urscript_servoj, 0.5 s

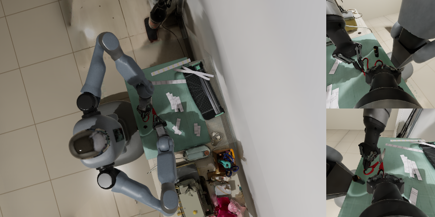R joints -140 -52 80 116 67 -18 -13, 322 37 19, -4 58 -81, 100 7 0, 7. L joints 149 31 -91 -122 -33 14 46, 231 54 18, -27 -52 -81, -89 46 0, 8. Camera 394 23 1987, -1 3 -100, 96 -28 -2
servoj([-2.4410, -0.9079, 1.3994, 2.0211, 1.1614, -0.3141, -0.2347]) # right
rq_move(237) # right
servoj([2.6075, 0.5449, -1.5835, -2.1227, -0.5786, 0.2396, 0.7990]) # left
rq_move(236) # left

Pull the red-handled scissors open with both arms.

servoj([-2.4189, -0.9810, 1.3885, 1.8986, 1.0683, -0.2227, -0.4247]) # right
rq_move(255) # right
servoj([2.5753, 0.5892, -1.5668, -2.0588, -0.5047, 0.0875, 0.9448]) # left
rq_move(255) # left
